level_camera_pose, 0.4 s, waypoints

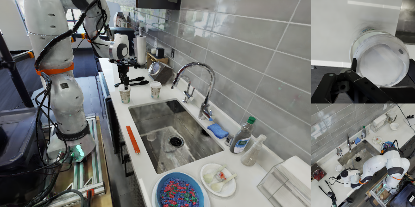R -194 522 961, 0 100 -2, 47 -2 -88, 78. Camera 657, 3 56 83, 100 -5 0
R452631490500600498547498412078

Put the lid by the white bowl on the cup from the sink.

R452632492500600500547500412060
